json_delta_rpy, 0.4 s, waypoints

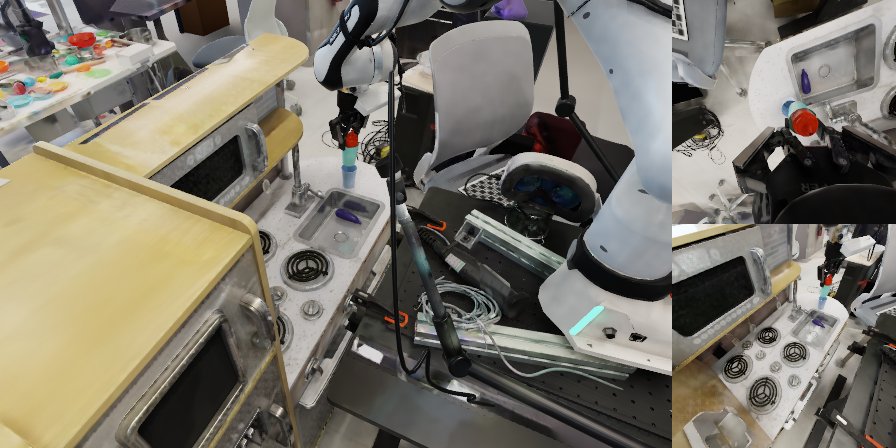R 610 -329 160, 3 1 -100, 28 96 2, 47. Camera 186 539 769, 34 -64 -69, -88 -47 0

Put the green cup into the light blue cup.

{"arm": {"position": {"x": 12.3, "y": -17.5, "z": -20.7}, "rotation": {"roll": -0.3, "pitch": 1.7, "yaw": 0.4}, "grip": 0.08}}
